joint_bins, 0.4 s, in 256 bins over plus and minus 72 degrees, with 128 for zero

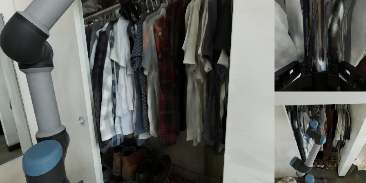R joints -214 -91 43 -76 -68 -28, 513 -72 746, 64 2 -77, 2 -100 -1, 30. Camera -138 -540 494, 79 59 -18, 59 -81 -6

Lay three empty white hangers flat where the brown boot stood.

129 128 132 124 127 129 1
